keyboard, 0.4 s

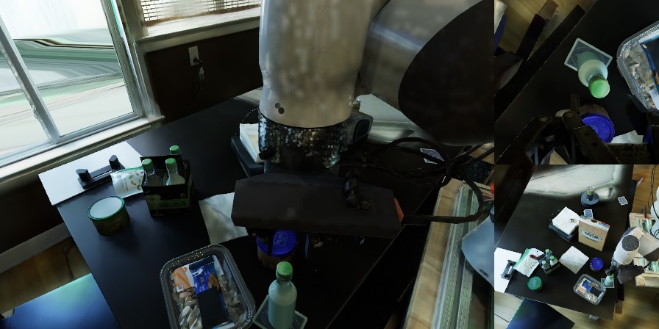R 49 331 246, -1 100 -1, -99 -1 11, 51. Camera 545, -2 59 81, 100 4 0

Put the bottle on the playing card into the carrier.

> f28 s1
